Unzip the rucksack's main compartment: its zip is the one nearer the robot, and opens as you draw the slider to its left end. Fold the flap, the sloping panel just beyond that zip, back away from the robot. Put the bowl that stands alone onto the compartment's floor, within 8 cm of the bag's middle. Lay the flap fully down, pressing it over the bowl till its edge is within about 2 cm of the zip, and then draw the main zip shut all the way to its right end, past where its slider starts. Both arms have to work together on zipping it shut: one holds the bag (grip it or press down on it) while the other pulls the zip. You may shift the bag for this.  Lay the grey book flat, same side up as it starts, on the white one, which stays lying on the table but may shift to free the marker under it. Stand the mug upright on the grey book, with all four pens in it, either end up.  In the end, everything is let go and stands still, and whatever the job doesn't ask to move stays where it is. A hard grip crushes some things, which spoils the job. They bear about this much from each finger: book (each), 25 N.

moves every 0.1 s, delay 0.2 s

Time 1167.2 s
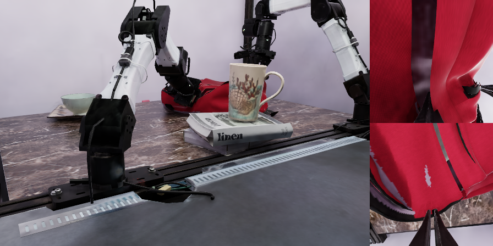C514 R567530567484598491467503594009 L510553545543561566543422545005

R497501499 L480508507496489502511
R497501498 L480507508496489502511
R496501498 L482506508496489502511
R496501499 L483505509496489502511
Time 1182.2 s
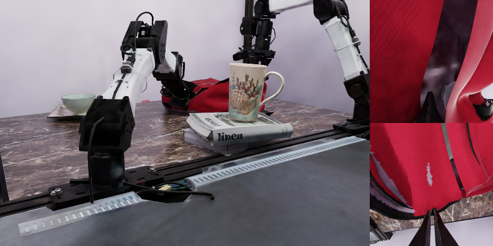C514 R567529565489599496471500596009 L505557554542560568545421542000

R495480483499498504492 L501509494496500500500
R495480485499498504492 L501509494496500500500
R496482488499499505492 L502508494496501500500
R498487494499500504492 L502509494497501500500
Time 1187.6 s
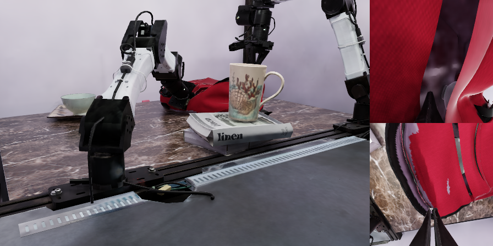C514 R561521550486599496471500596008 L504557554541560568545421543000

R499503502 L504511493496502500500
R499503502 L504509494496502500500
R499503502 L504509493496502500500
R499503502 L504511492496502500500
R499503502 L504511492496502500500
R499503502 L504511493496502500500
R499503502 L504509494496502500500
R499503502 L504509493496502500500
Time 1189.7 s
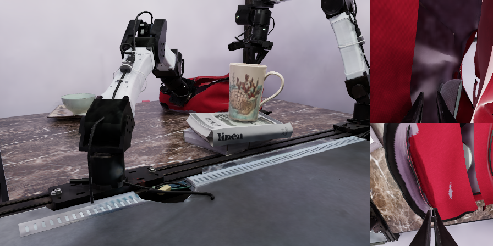C514 R560521550485599496468499595008 L505554555542559568544421542025

R501502500 L505514495495501501500
R501502500 L505514495496501501500
R501502499 L505515495496501501500
R501502499 L505514495496501501500
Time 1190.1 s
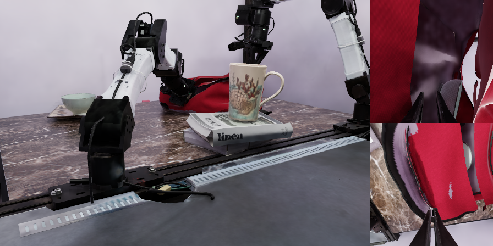C514 R560521551486599497469499595008 L505554555542560568544421543025

R501502499 L505514495496501501500
R501502499 L505514495496501501500
R501501499 L505514495496501501500
R501501499 L505514495496501501500
R501501499 L505514495496501501500
R501501499 L505514495496501501500
R501501499 L505514495496501501500
R501501499 L505514495496501501500
R501501498 L505514495496501501500
L505514495496501501500
L505514495496501501500
L505514495496501501500
L505514495496501501500
L505514495496501501500
L504514495496501501491
L503515495496501501491
L503515496497501501485
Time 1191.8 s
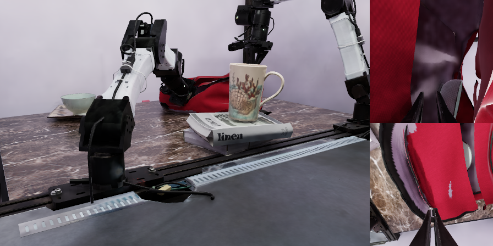C514 R560521551486599497469499595008 L504554555542561567544421543022

L503512497498502500488
L503511498499502500490
L503507499
L502507500
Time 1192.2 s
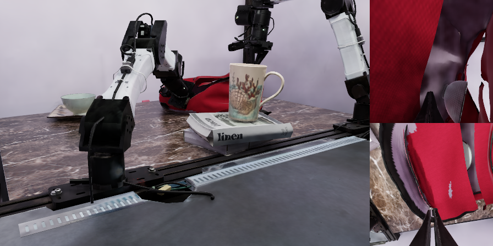C514 R560521551486599497469499595008 L504557554541563566545423546000

L501507500
L500506500
L499508500
L499507501
L498506501
L497507501
L496509500
L496507502
L496507501
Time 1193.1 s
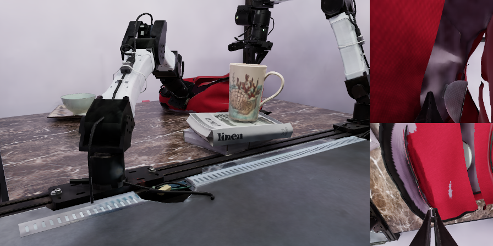C514 R560521551486599497469499595008 L504557554541563566545423546000

L496507501
L496508501
L496507501
L496507501
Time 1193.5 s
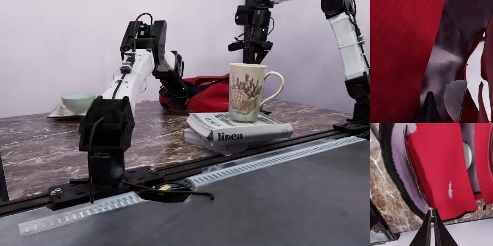C514 R560521551486599497469499595008 L504557554542563566544423545000

L496507501
L496507501
L496507501
L496507501
L496507501
L496507501
L496507501
L496507501
L496507501
L496507501
L496507501
L494501498499500500500
L492496495498499499500
L490490492498498498500
L488485489497497498500
L486476486501498500500
R502499499 L484467485506499502500
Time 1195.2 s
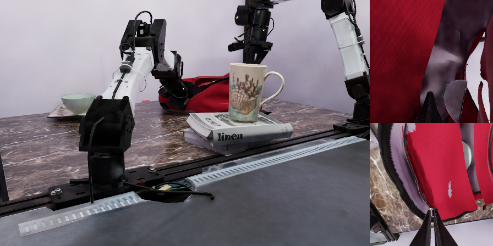C514 R560522551486599497468498595008 L502557551541564565544424547000

R503498499 L484459486512500505500
R504497500 L484448491517501506500
R504495501 L487438498521503509500
R505493503 L489425505525504511500
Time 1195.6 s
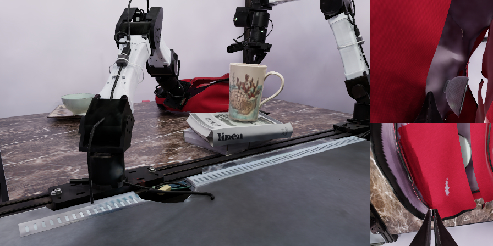C514 R559523550486599495466500594008 L499556543540566564546426549000

R505493504 L492427512524503509500
R505493504 L496429519523503506500
R504493504 L505428525524504502500
R504493504 L509427526524504500500
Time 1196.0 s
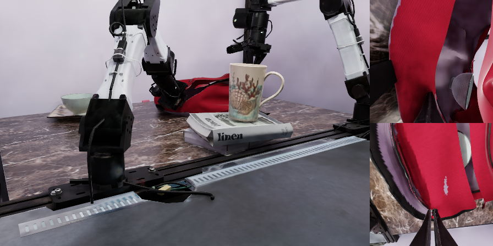C514 R558523549486599494467501594008 L494556537533570563553431549000

R504493504 L510427526524504499500
R503493504 L510427526524504498500
R502493503 L511428525523504498500
R499493502 L512429525523504496500
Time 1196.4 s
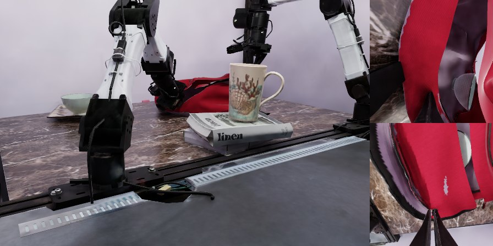C514 R560523550487599494469501595008 L493556538531570564555432548000

R495493500502498503493 L512420522525506499500
R494493499501498503493 L512418517526507503500
R494493499501498503493 L517429519524507505500
R494494499501498503493 L522444522520506505500
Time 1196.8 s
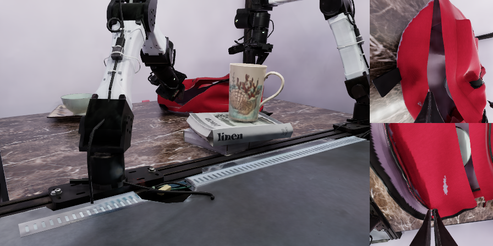C514 R561523551489599495470501595008 L493541540532563571558428538000

R495497499501498503493 L529465528514504503500
R496498500501498502493 L537481529509503501500
R496499499 L537503528504503500500
R497501499 L534527525
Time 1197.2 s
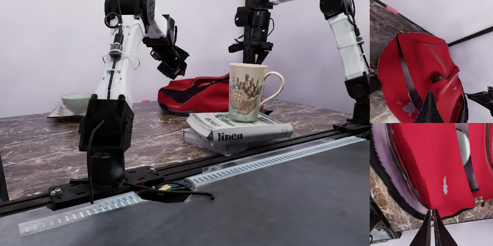C514 R561521551488599496470500595008 L497520547533550580562424522000

R497501499 L524544517496501500500
R497501499 L517547511497500500500
R497501499 L514542507
R497501499 L513536507
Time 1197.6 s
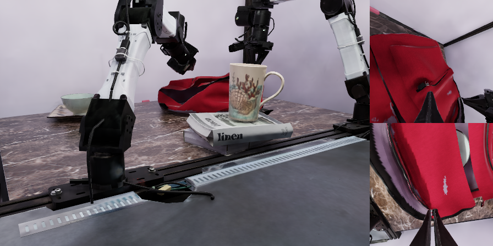C514 R561521551488599496469500595008 L503524552533552579563426522000

R497501499 L514536507
R497501499 L514539507
R498501500 L514539506
R498501500 L514538506501501498500
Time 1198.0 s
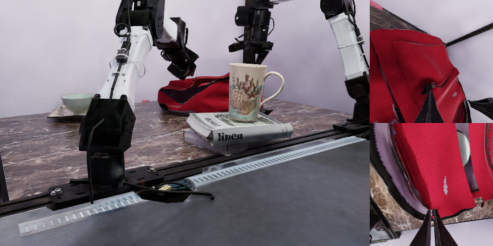C514 R561521550488599496469500595008 L503528552532552579564426523000

R498501501 L514536506502501497500
L514537505501501498500
L513541504
L512543503
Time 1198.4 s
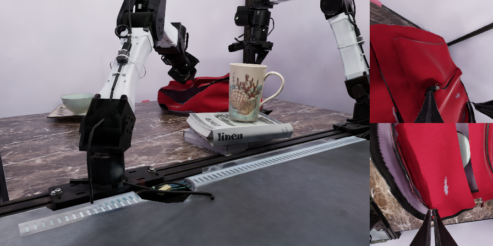C514 R560521550487599496468500595008 L503531553532551580564426522000

L512542503
L511542502
L511542502
L511541501
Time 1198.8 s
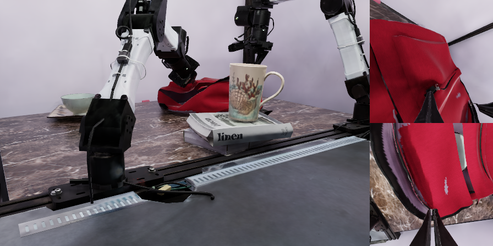C514 R560521550487599496468500595008 L504534553532551580564426522000

L511539501
L511536501
L511534501
L511533501
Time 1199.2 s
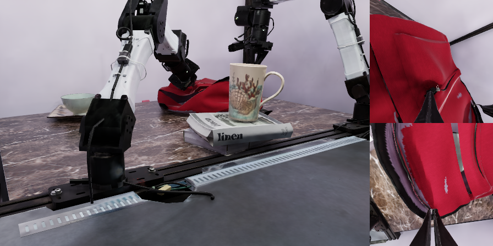C514 R560521550487599496468500595008 L504536553532551580564426522000

L511533501
L511532501
L510531500
L508528497497501499500
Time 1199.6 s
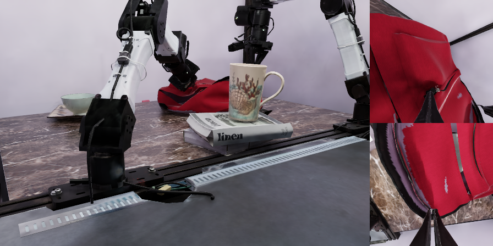C514 R560521550487599496468500595008 L504537555532549581563425520000

L506527494495501499500
L504525492493501500500
L503525491492501501500
L502524491492501501500
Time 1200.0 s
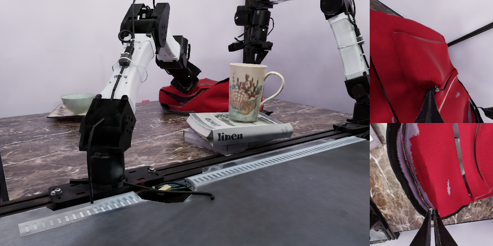C514 R560521550487599496467499594008 L505538556533544584561423517000

L502523492492501502500
L502523492492501502500
L502523492492502502500
L502523491492502502500
L502523492492502502500
L502523491492502502500
L502523491492502502500
L502523491492502502500
L502523491492502502500
L502523491492501502500
L500500500500500500500
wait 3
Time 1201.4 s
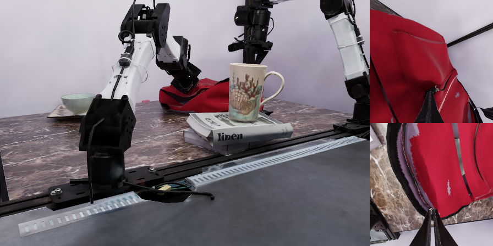C514 R560521550487599496468500595008 L506538556533543584561422516000

R492498501498499509493 L501504499
R484496503497498517493 L501506499500500500500
R486495503496497521493 L501510498
R487494502496497525493 L502515496499500500500
R488493502497496525493 L502513496
R490492502497496524493 L502513496497501501500
R491491502497496523493 L502513496496501501500
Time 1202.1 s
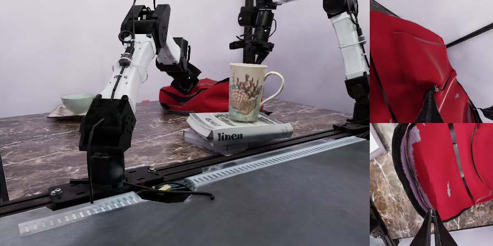C514 R560521550475597491469501595008 L506538557533540586560421514000

R492491503497496524493 L502513495496501501500
R494491504498498523493 L502513495496501501500
R496492505498499521493 L501513495495501501500
R499492504499501519493 L502513495495501501500
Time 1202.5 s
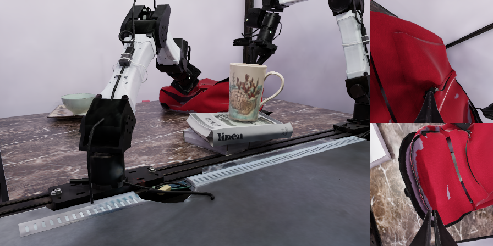C514 R560522551461591486468501595008 L506538557533540586560421514000

R501493503499502516493 L502513495495501501500
R502493502500502514493 L501513495495501501500
R504494500499502512493 L501513495495501501500
R506495499499503511493 L502513495495501501500
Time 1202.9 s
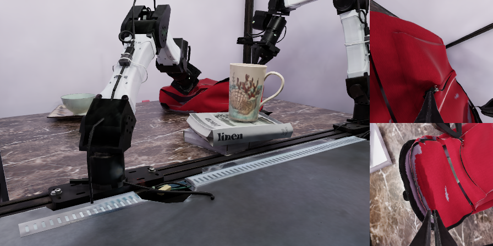C514 R561522552453587486470500596008 L506538557533540586560421514000

R509495498498503510493 L502513495495501501500
R509495497498503509493 L502513495495501501500
R508495496498502507493 L501513495495501501500
R507495496498502505493 L501513495495501501500
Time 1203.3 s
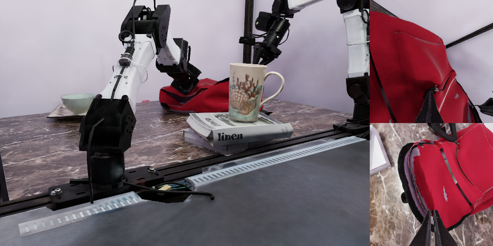C514 R561523552447584487473498596008 L506538557533540586560421514000

R507494495498501504493 L501512495495501501500
R506494495498501504493 L501513496495501501500
R506494495498501504493 L501513495495501501500
R506495495498501503493 L500512496495501501500
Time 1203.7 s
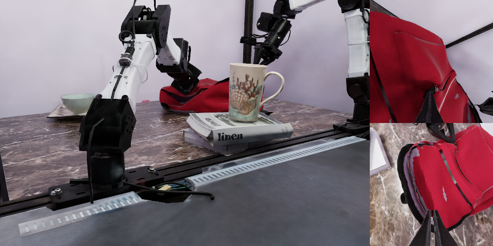C514 R562523552446583487473498596008 L506538557533540586560421514000

R504495497 L499513496495500501500
R502495499 L497513496495500501500
R500495499 L495512497495500501500
R500495499 L494512497496499501500
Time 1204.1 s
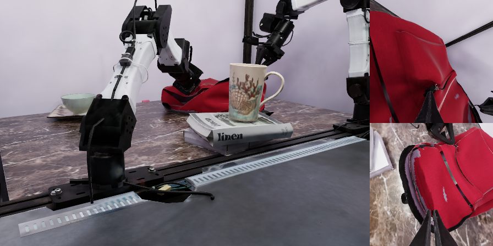C514 R563523552445582486474499597008 L508538556534540585560421513000

R499495499 L493511498496499501500
R499495499 L491510499496498502500
R499495499 L491510499496498502500
R499496499 L490510499496498502500
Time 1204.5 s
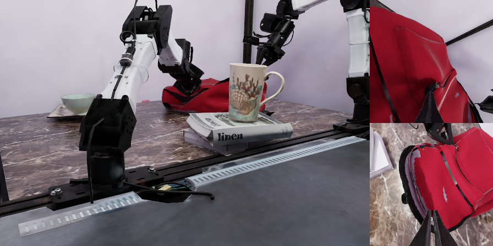C514 R563522552445582486475500597008 L509538556535540585560421513000

R498496499 L490509499496498502500
R498496499 L490509499496498501500
R498497500 L489509499496498502500
R498497500 L489509499496498502500
R498497500 L490509499497498502500
